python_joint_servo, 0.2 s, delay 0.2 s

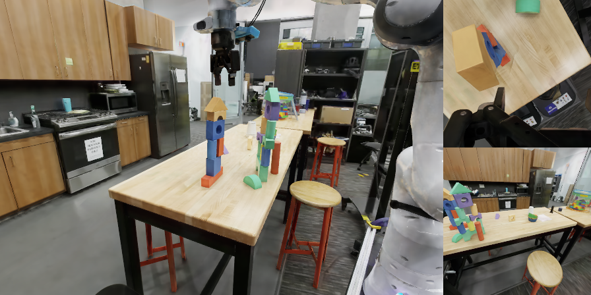R joints 12 5 -11 -78 -3 81 -68, 561 -6 400, -4 -7 -100, -93 37 1, 87. Camera 99 591 422, 59 -75 -30, -78 -62 2
arm.servo_j([0.205, 0.083, -0.191, -1.361, -0.049, 1.412, -1.191])
arm.gripper.move(0.087)

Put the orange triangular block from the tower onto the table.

arm.servo_j([0.171, 0.317, -0.199, -1.025, -0.076, 1.328, -1.463])
